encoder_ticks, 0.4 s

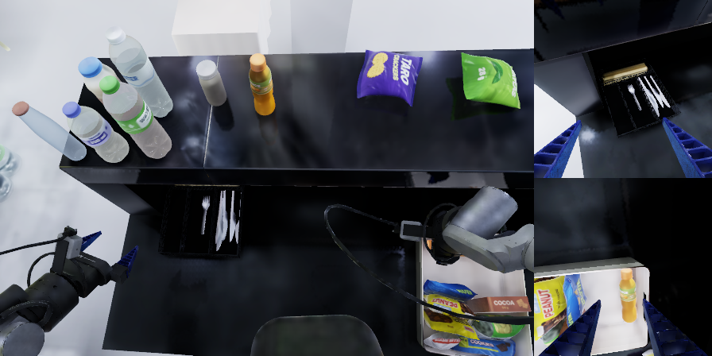R joints 35 -132 -24 -121 80 -49 56, 322 -368 179, 10 -4 -99, 97 -23 11, 54. L joints 45 66 58 -123 109 51 117, 340 408 313, 75 -33 -57, -39 -92 1, 103. Camera 141 -10 1099, 39 7 -92, -4 -100 -9
2442,543,1770,677,2953,1485,2686,54,2556,2794,2709,644,3293,2631,3381,103

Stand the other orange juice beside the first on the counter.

2519,546,1821,642,3172,1593,2816,54,2556,2794,2709,644,3293,2631,3381,103
